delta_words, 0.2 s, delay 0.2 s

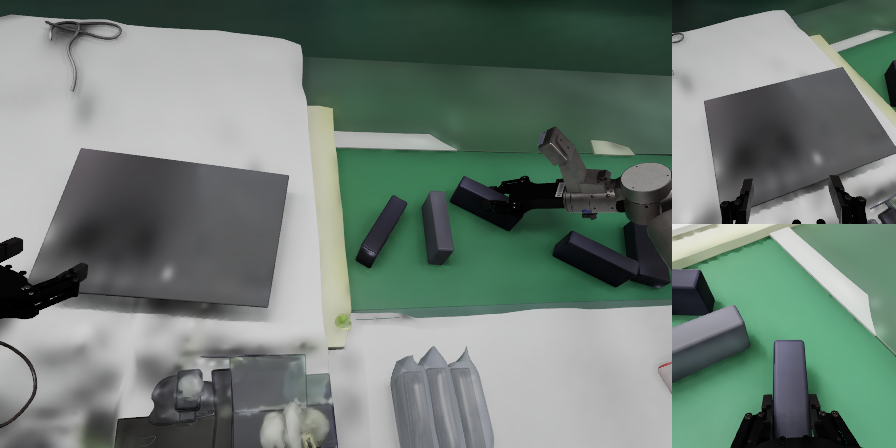R 401 670 490, -66 67 36, 48 0 88, 33. L -256 446 200, 27 57 78, 94 1 -33, 70. Camera 682, 11 85 51, 99 -13 0

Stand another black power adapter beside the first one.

R left 5 up 6 near 6 cw 5 close 33 L right 27 down 10 away 13 cw 1
